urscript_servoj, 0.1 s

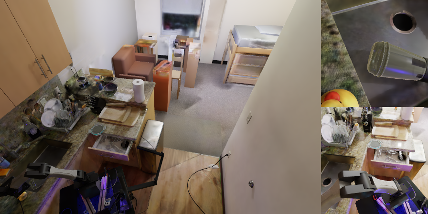R joints 83 133 97 -32 36 42, 136 478 78, 62 23 -75, 49 -86 15, 63. Camera -786 -352 1499, 67 -29 -68, -40 -92 0
servoj([1.4466, 2.3218, 1.7008, -0.5621, 0.6277, 0.7416])
rq_move(40)

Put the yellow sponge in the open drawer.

servoj([1.3714, 2.2729, 1.6679, -0.5504, 0.6390, 0.6359])
